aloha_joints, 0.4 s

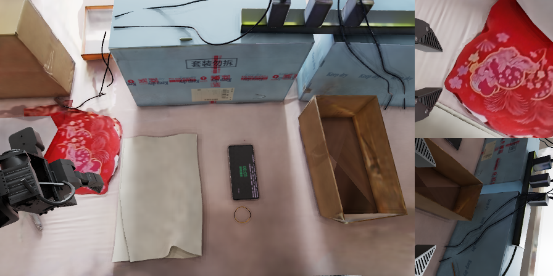R joints 25 -21 -75 -154 1 75 96, 266 -448 276, 75 31 -58, 38 -93 -1, 108. L joints -93 95 -111 -130 155 23 71, 292 337 63, 0 0 -100, 44 -90 0, 56. Camera 156 38 762, 36 -2 -93, -5 -100 0
[-1.627, 1.655, -1.933, -2.272, 2.709, 0.403, 1.235, 0.52, 0.442, -0.358, -1.317, -2.689, 0.011, 1.303, 1.674, 1.00]

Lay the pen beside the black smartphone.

[-1.635, 1.776, -1.908, -2.172, 2.691, 0.558, 1.194, 0.44, 0.442, -0.358, -1.317, -2.689, 0.011, 1.303, 1.674, 1.00]
